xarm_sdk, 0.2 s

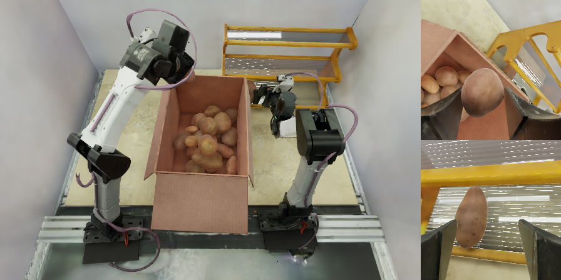R 516 -298 106, 99 9 -12, 6 -98 -19, 80. L 429 34 329, 77 -1 -64, 45 -69 56, 49. Camera -122 -17 859, 48 -4 -88, -6 -100 1
right.set_servo_cartesian([515.8, -297.9, 105.5, -122.0, -77.2, -53.7])
right.set_gripper_position(764)
left.set_servo_cartesian([429.2, 33.9, 328.8, 138.5, -31.7, 58.2])
left.set_gripper_position(474)

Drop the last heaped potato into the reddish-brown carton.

right.set_servo_cartesian([512.8, -297.7, 87.3, -128.1, -75.0, -48.2])
right.set_gripper_position(757)
left.set_servo_cartesian([434.1, 41.8, 350.7, 134.2, -33.8, 61.9])
left.set_gripper_position(64)
